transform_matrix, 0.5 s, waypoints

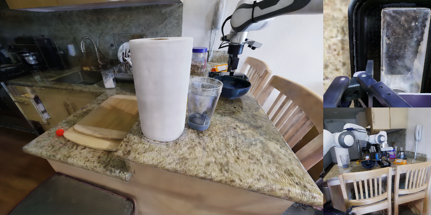R 718 -255 57, -2 -2 -100, -62 78 0, 72. Camera 336 533 304, 69 -50 -53, -60 -80 -2
matrix: -0.781 -0.625 -0.017 0.718 -0.624 0.781 -0.017 -0.255 0.024 -0.002 -1.000 0.057; gripper: 0.072

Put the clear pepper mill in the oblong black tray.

matrix: -0.781 -0.624 0.019 0.712 -0.625 0.780 -0.029 -0.252 0.003 -0.034 -0.999 0.135
